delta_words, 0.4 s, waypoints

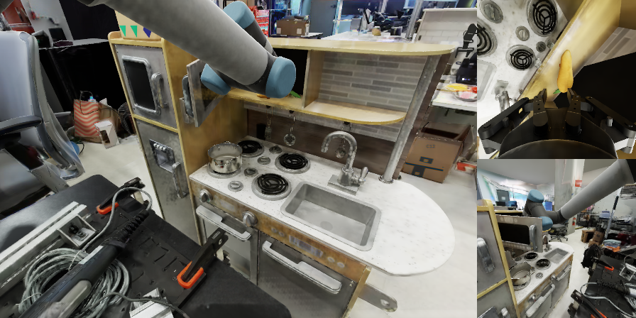R 130 221 760, 49 70 52, -15 -52 84, 45. Camera 581, -2 55 84, 100 3 0

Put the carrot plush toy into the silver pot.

R right 11 down 16 away 36 cw 2 open 1
